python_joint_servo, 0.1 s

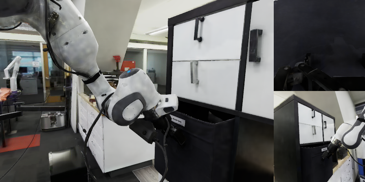R joints -1 16 2 -129 1 183 2, 688 16 246, 61 2 -80, 1 100 3, 88. Camera 247 -462 539, 48 87 -15, 88 -48 1
arm.servo_j([-0.012, 0.281, 0.036, -2.245, 0.014, 3.188, 0.027])
arm.gripper.move(0.088)

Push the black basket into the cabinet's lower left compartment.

arm.servo_j([0.006, 0.400, 0.015, -2.050, 0.005, 3.111, 0.034])
